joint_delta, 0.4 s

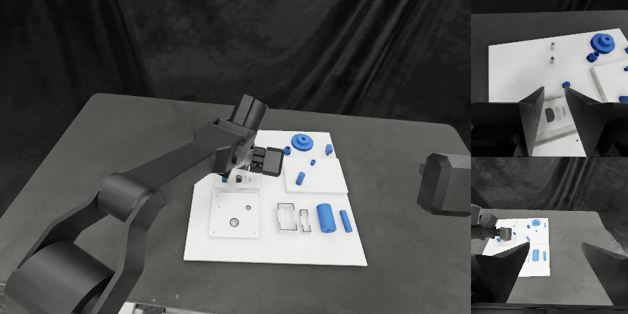R joints -1 70 74 -44 -1 0, 353 -251 285, 77 1 -64, 0 -100 0, 86. L joints -24 131 103 -26 -5 -13, 532 29 53, 56 -16 -81, -18 -98 6, 32. Camera 143 35 547, 62 3 -78, 8 -100 2

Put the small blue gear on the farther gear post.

R500500500500500500501 L492660666662681722499
